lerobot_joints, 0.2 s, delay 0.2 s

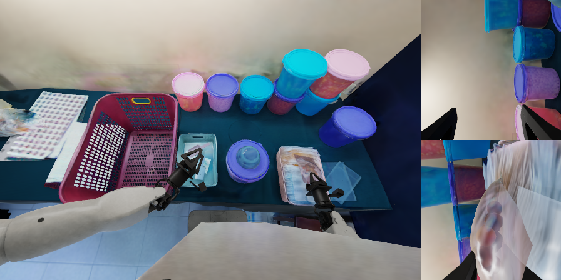R joints 44 -19 -13 102 -114 -4 12, 334 -449 141, 96 -10 -28, -28 2 -96, 23. L joints 23 70 -82 -127 -41 27 -30, 368 100 349, 76 -64 -1, -1 0 -100, 60. Torso joints -94. Base. Head 0 63. Camera 160 59 894, 44 0 -90, 0 -100 0
{"right_j1.pos": 43.6, "right_j2.pos": -19.3, "right_j3.pos": -13.5, "right_j4.pos": 101.6, "right_j5.pos": -114.3, "right_j6.pos": -3.8, "right_j7.pos": 11.8, "right_grip.pos": 26, "left_j1.pos": 22.6, "left_j2.pos": 69.5, "left_j3.pos": -82.4, "left_j4.pos": -126.7, "left_j5.pos": -41.4, "left_j6.pos": 26.6, "left_j7.pos": -30.4, "left_grip.pos": 66, "t1.pos": -94.3, "forward.pos": 0.0, "left.pos": 0.0, "turn_left.pos": 0.0, "pan.pos": 0.0, "tilt.pos": 63.2}

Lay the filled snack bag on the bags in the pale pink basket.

{"right_j1.pos": 43.5, "right_j2.pos": -19.3, "right_j3.pos": -13.4, "right_j4.pos": 102.0, "right_j5.pos": -114.5, "right_j6.pos": -3.6, "right_j7.pos": 7.6, "right_grip.pos": 45, "left_j1.pos": 22.6, "left_j2.pos": 69.5, "left_j3.pos": -82.4, "left_j4.pos": -126.7, "left_j5.pos": -41.4, "left_j6.pos": 26.6, "left_j7.pos": -30.4, "left_grip.pos": 66, "t1.pos": -94.3, "forward.pos": 0.0, "left.pos": 0.0, "turn_left.pos": -0.1, "pan.pos": 0.0, "tilt.pos": 63.2}
